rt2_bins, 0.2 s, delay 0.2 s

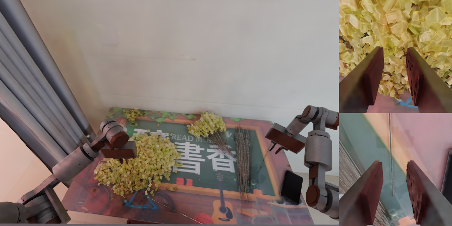R 515 -574 107, 0 0 -100, -65 -76 0, 22. L 452 231 97, 1 0 -100, 1 -100 0, 21. Base. Camera 61 0 884, 68 0 -73, 0 -100 0

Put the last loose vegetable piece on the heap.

0 128 128 128 128 128 128 190 100 162 127 129 129 123 191 128 128 128
